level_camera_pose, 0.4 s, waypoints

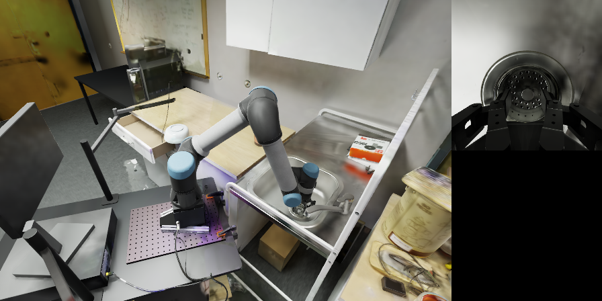R 406 984 791, 0 100 0, 89 0 -45, 40. Camera 833, 0 60 80, 100 0 0
R601746448500600500589500455040

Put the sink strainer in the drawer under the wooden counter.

R602748448501600500589499455040
